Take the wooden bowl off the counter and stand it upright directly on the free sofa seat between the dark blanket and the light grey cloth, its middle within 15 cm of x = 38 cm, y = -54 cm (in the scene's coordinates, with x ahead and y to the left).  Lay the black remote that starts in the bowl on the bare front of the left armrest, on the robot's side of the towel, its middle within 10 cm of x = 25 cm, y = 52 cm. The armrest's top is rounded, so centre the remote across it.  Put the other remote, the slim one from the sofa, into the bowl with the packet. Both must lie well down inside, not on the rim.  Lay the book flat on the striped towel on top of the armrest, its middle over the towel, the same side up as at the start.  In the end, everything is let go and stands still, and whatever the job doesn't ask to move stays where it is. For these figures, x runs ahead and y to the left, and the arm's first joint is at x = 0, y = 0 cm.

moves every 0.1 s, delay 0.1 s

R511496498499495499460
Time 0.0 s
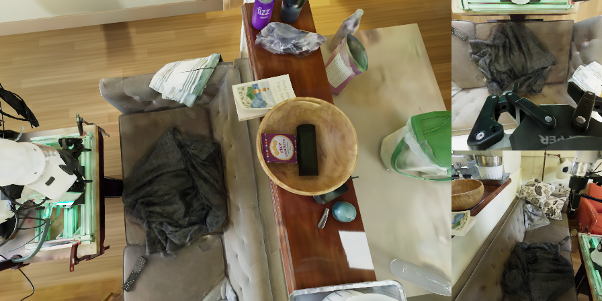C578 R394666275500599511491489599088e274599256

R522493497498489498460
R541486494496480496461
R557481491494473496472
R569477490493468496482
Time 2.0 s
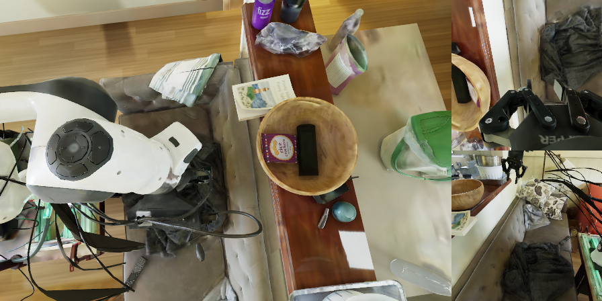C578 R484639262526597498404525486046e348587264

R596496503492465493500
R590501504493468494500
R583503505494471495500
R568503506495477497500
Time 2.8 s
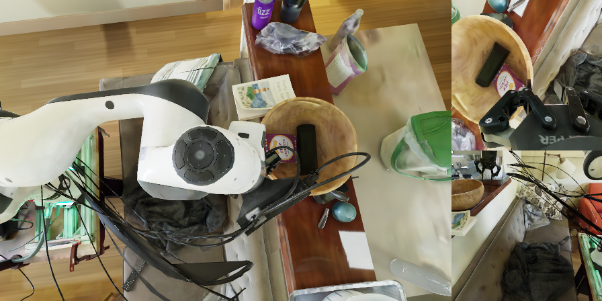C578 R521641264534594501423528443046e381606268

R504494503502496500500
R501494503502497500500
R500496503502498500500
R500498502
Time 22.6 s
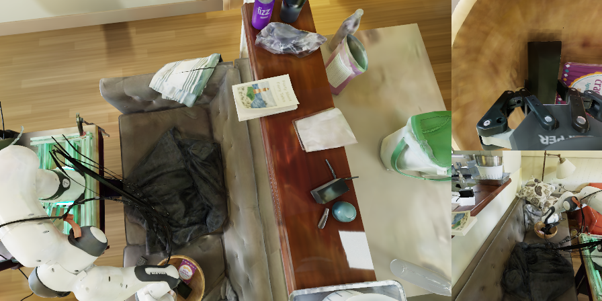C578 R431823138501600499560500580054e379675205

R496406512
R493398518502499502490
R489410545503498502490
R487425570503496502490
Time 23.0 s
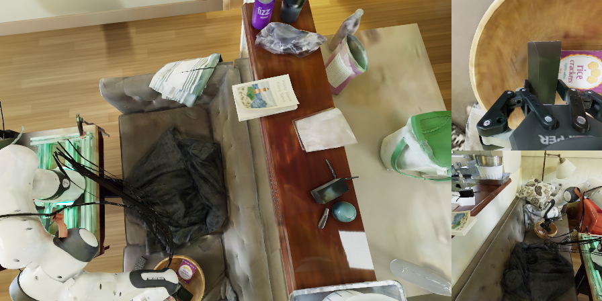C578 R434805138502600498560500580054e382659207

R485444593503494502490
R486455605503494502490
R486460609503494501490
R486459606503494501490
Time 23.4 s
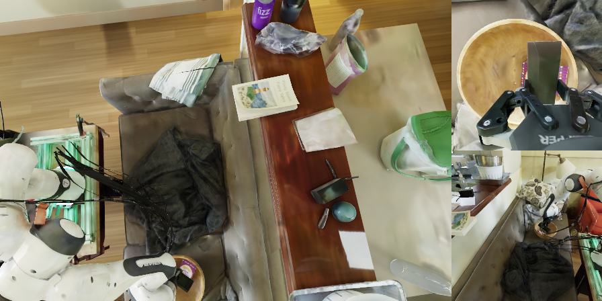C578 R436793161501600500555499584054e384640215

R486457601503494500490
R486455597503494500490
R486453595502493500490
R486453594502493500490
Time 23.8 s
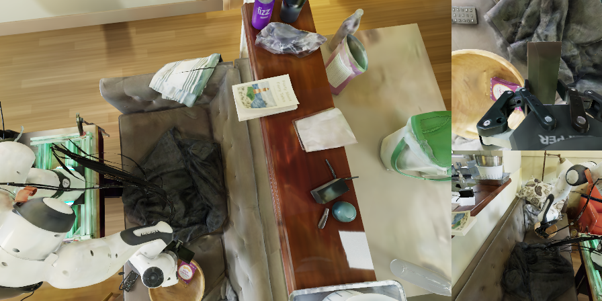C578 R436786195500600503547497588054e386626229

R486453594502493499490
R487453593502493499490
R486453591502493499490
R486452589502493499490
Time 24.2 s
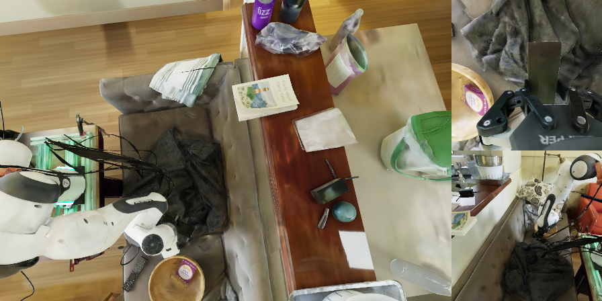C578 R436779221500600505540495591054e385616240

R486452588501493499490
R487452587501493499490
R486453587501493499490
R486454587502492499490
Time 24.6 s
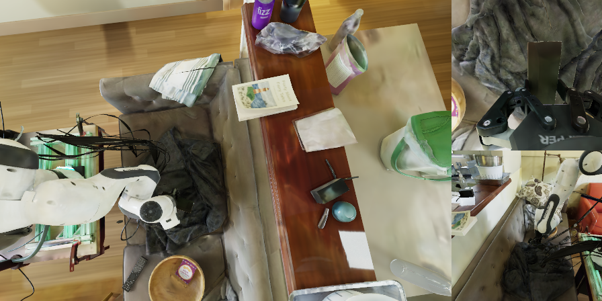C578 R436770250500600507532493594054e382608254

R483456586502492499490
R480458585502492500490
R474460584502493500490
R470461584502493501490
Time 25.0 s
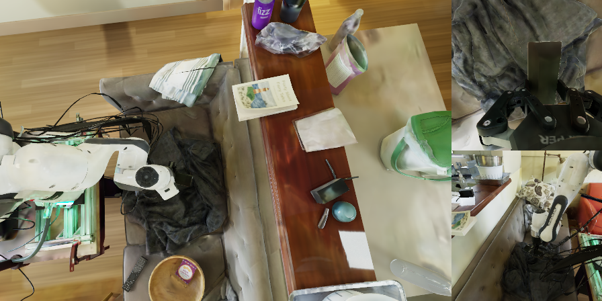C578 R434761282502600509522491597054e375601268

R465463583502493501490
R462464581502492502490
R458466579502492502490
R456468576502493502490
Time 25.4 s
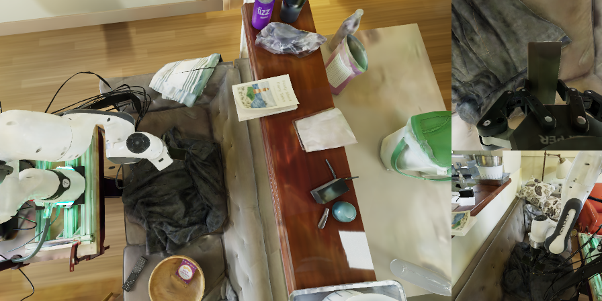C578 R427756307502599511515489598054e368597277

R452470574501493501490
R449472572501493501490
R445475570500493501490
R443477567500493501490
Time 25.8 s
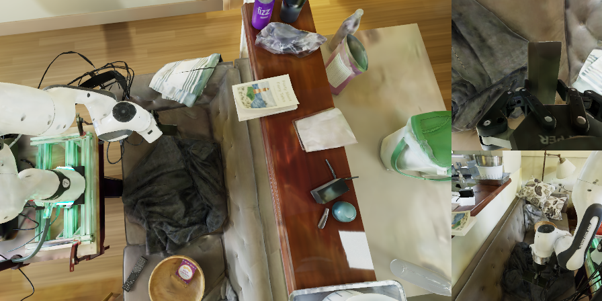C578 R414751334501599514508486599054e361595285

R441479564500493501490
R442480563500493500490
R443481563500493500490
R445482565500493499490
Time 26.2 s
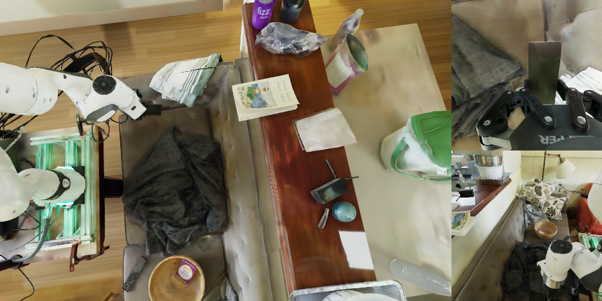C578 R396748357499599516501484599054e354594292

R447483564500493500490
R449486563500493500490
R454492559499494500490
R459497555498494500490
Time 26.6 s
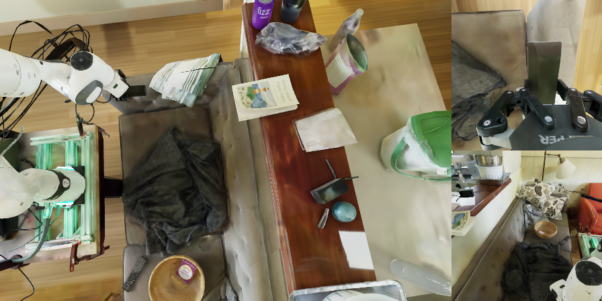C578 R375744381499598519492481598054e348595300

R467510547498495500490
R475520541497496500490
R485531531497498500490
R493538525497499499490
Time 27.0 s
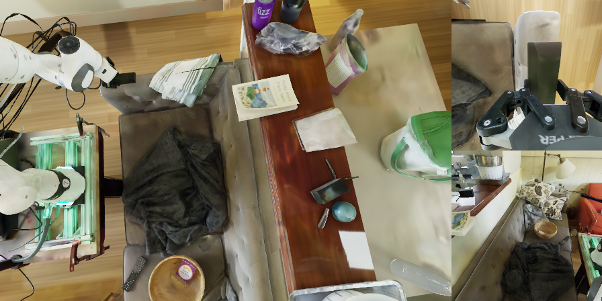C578 R364747393497598519489481597054e346599308

R500537518
R503534515
R505526512
R506519510
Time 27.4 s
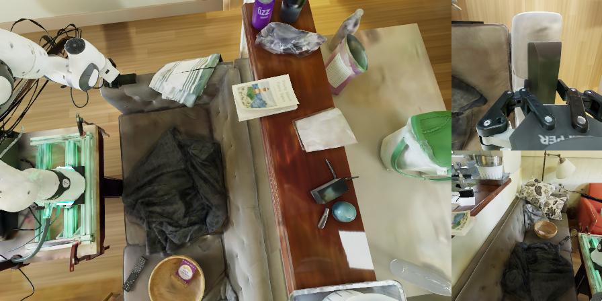C578 R360760398497599517488483598054e347608318

R507510508
R507503506
R507498504
R507495503
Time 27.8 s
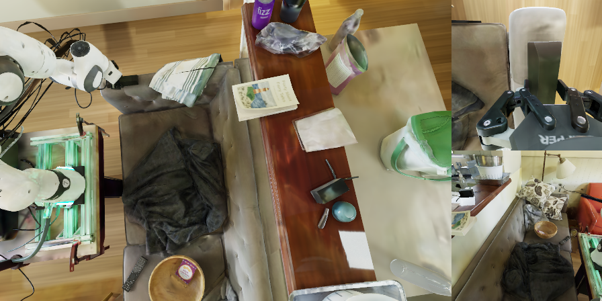C578 R360765400497599517489483598054e348612322

R507493501
R507493501
R507493500
R507493500
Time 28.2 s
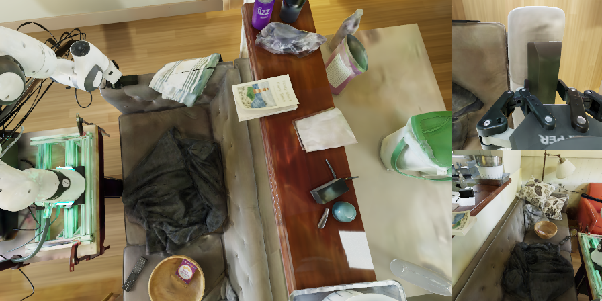C578 R360765401497598517488483598054e348612322

R506494499
R503494499
R501495498
R500495498
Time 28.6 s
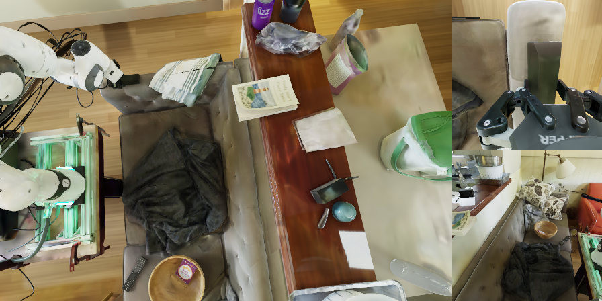C578 R362764401498598517488483598054e348612322

R499496497
R499497496
R499499495
R499500495
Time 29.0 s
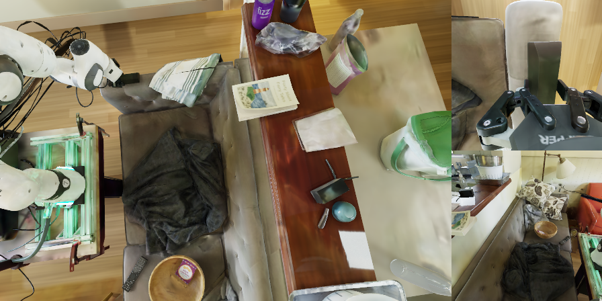C578 R362763402498598518488482598054e348612322

R499500495
R499500497
hold
hold
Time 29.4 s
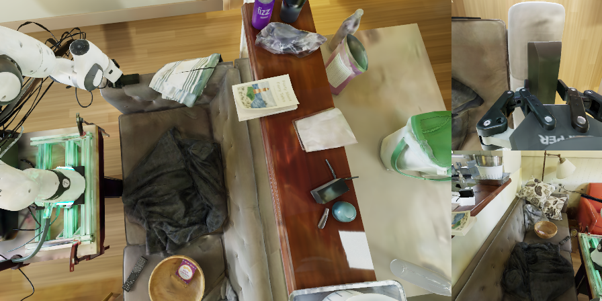C578 R362763401498599517488483598054e348611321

hold
hold
R500500500500500500520
R500500500500500500520
R500500500500500500520
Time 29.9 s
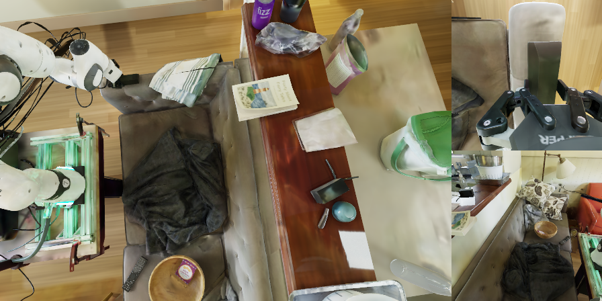C578 R362763400498599517488483598057e347611321

R500500500500500500513
hold
hold
hold
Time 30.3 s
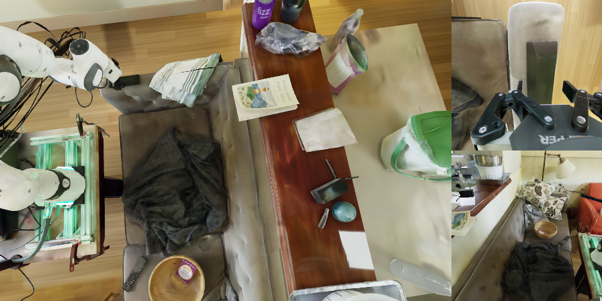C578 R362763400498599517488483598074e347609320

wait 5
R500483501
R500465501
R509443497501501501514
R517427492501501501514
R537429481501503502512
R554437472501504502500
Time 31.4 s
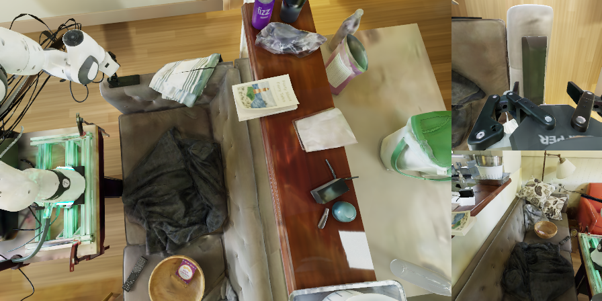C578 R365749401499599517489483598087e346604314

R567451466502505503500
R572461465502505503500
R571466466503504503500
R570468468504504503500
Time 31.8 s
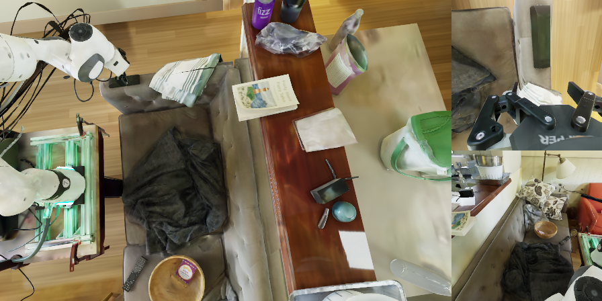C578 R389732390499599517498483598087e348595299

R567468467505504502500
R566467466507504502500
R565466463509504501500
R565466460510505500500
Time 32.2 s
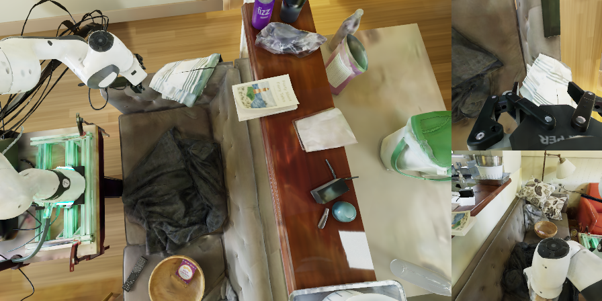C578 R410723377500598522505478598087e350592291

R564467454512505499500
R562469450513505499500
R558471445514505498500
R556472441515505497500
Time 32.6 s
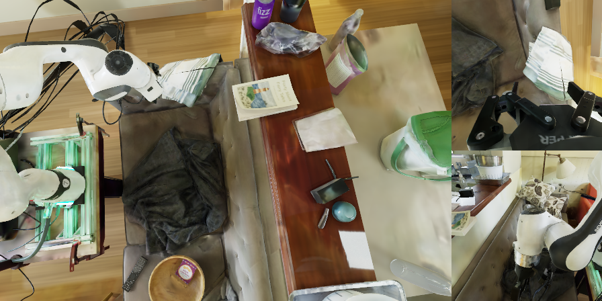C578 R428715365502595531511469594087e350589284

R554472438516505496500
R553472436517505495500
R552472435517505494500
R553472435518505493500
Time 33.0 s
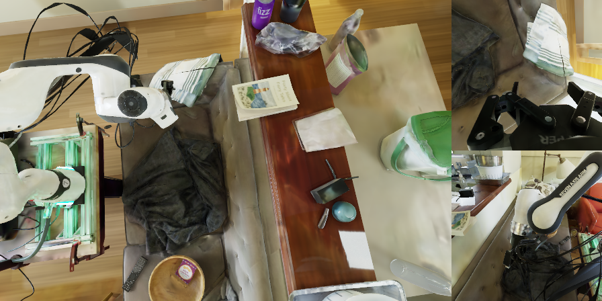C578 R447706343508588547518452586087e349587276

R554471436519506492500
R557470438520507492500
R561467440522508490500
R564466441523510489500
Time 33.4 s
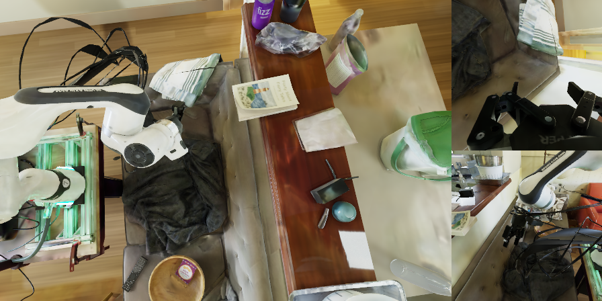C578 R459699325516578560522438575087e349587270

R565465445525512487500
R566466449526513485500
R560469460527514484500
R555472469527515483500
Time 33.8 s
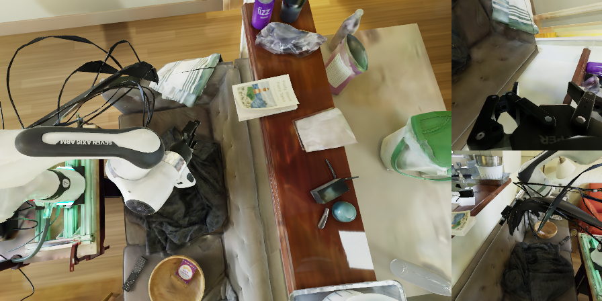C578 R474686309532557575522418553087e351587265

R547475479526516482500
R542477485525517482500
R538478489524517483500
R534481491523518484500
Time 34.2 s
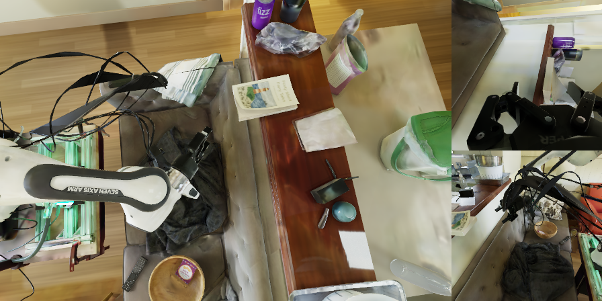C578 R486673304554523581512403519087e355589263

R537488499517519486500
R541494507513519489500
R540502514506516493500
R538508517502514496500
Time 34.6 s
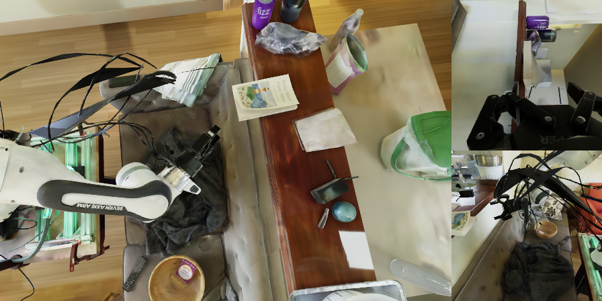C578 R494667306567502575502400501087e358590264

R531512509499510499500
R524515501497508500500
R519516494496506501500
R516517490496506501500
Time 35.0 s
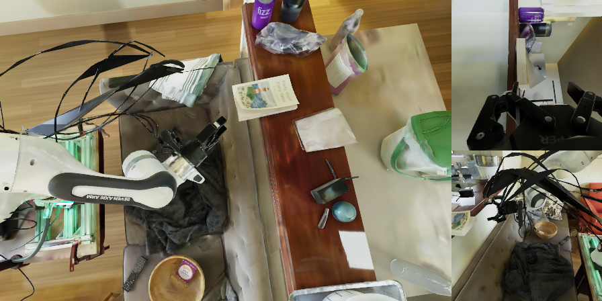C578 R499665312571497571499400497087e361591265

R515517491496506501500
R514517491496505501500
R512515494497504501500
R509510497498502501500
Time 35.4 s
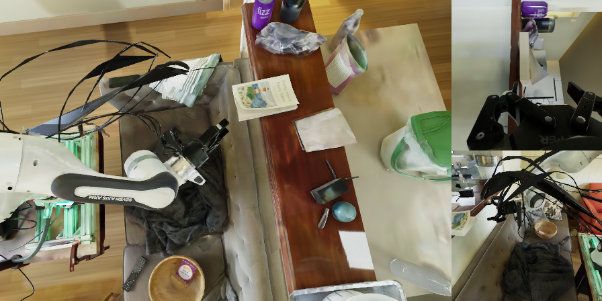C578 R501668310573499568500400499087e362592266

R505505498
R502501499
R500498498
R499497499
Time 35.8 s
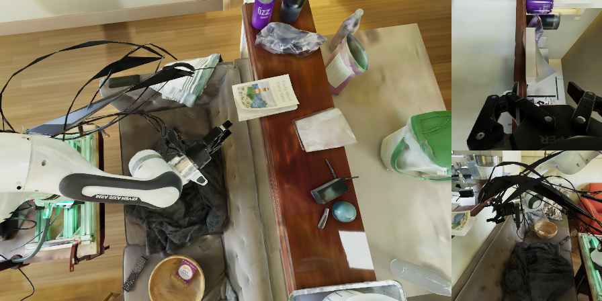C578 R503670309574500567500400500087e364593266

R498498499
R497499500
R497499500
R497499500
R497499500
R497499500
R497499500
R503499509
R509498519
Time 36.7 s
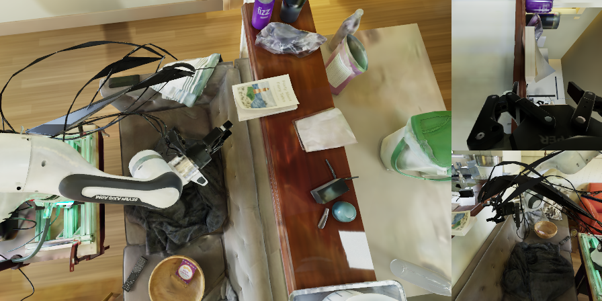C578 R503669309574500567500400500087e364593266

R514498523
R519499525
R522502522
R523505518
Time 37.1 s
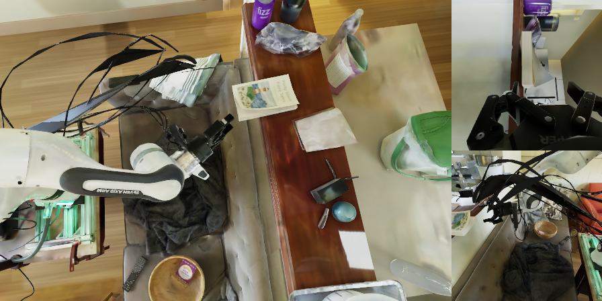C578 R505667315574500568500400500087e365594267

R523507516
R523507515
R523507515
R523506516
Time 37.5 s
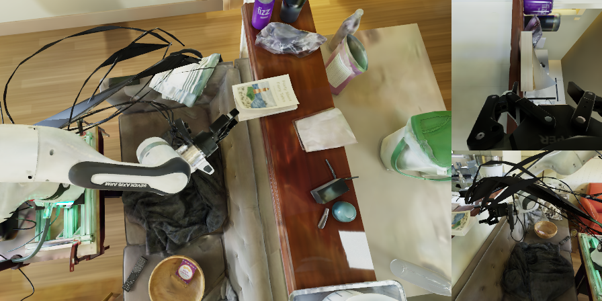C578 R509668319574500568500400500087e368595268

R522506515
R521506514
R518506511
R515506509
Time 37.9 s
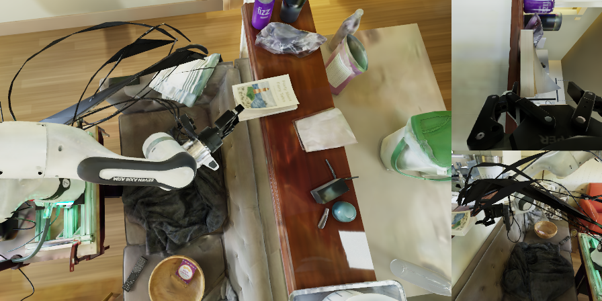C578 R513668322574500568500400500087e371597269

R512506507
R510505505
R508505504
R508505504
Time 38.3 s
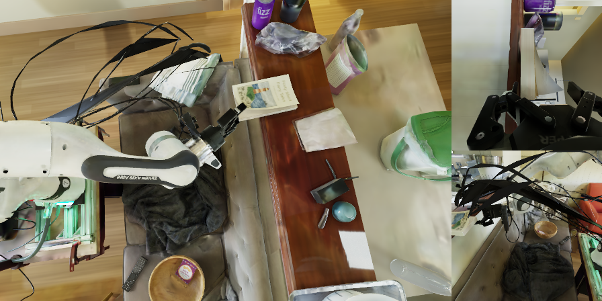C578 R514668323574500568500400500087e372598269

R506505504
R505504503
R503502500500500500460
R502500499500501500460
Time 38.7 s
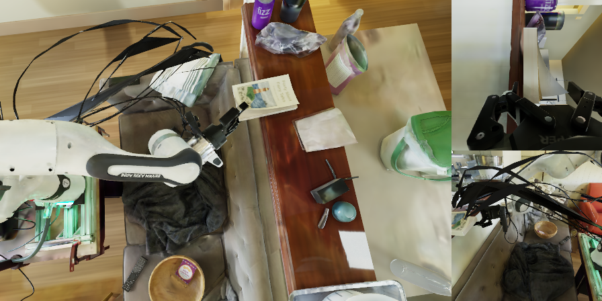C578 R516669324574500568500400500086e373600270

R500499498500501500460
R499499499500500500460
R498500499500500500460
R498500499500500500460
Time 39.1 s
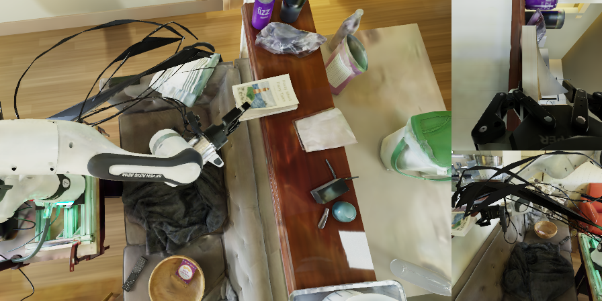C578 R516669324574500567500400500072e374600270

R498500499500500500460
R498500499
R498500499
R498500499
R498500499
R498500499
R498500499
R498500499
R498500499
R498500499
R498500499
R498500499
R498500499
R498500499
R498500499
R498500500
hold
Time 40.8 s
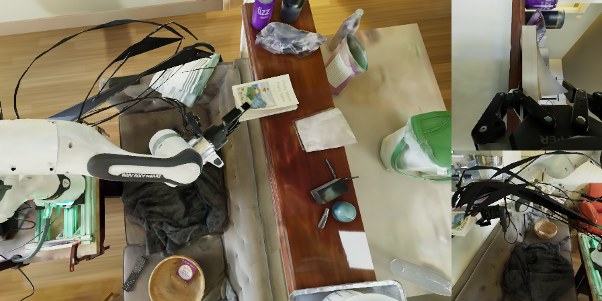C578 R516669324574500567500400500072e374600270

hold
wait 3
R500484501
R500468501
R483458497500498500490
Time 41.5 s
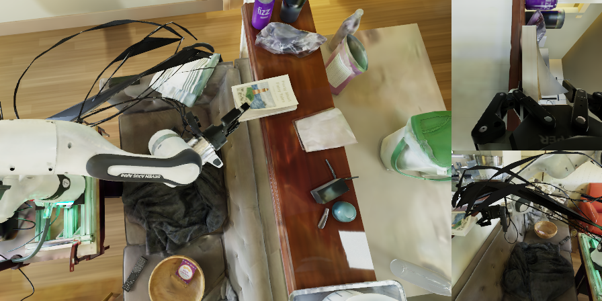C578 R516669323574500567500400500072e372599270

R467450495500496500490
R444458492501493500490
R428469487501491500490
R417478485502490500490
